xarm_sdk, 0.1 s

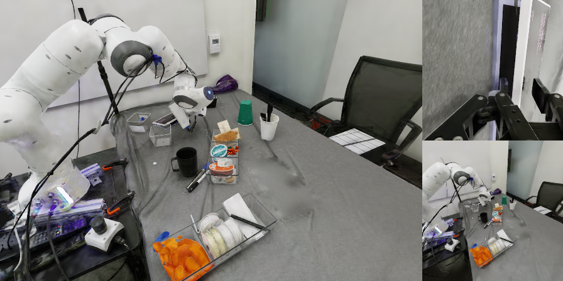R 526 370 34, -32 71 -62, -25 57 78, 31. Camera 247 -725 626, 34 75 -57, 89 -45 -6
arm.set_servo_cartesian([526.2, 369.9, 33.6, 128.4, 0.0, -155.9])
arm.set_gripper_position(311)

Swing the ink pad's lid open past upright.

arm.set_servo_cartesian([527.1, 374.1, 33.2, 128.5, 0.0, -156.3])
arm.set_gripper_position(3)
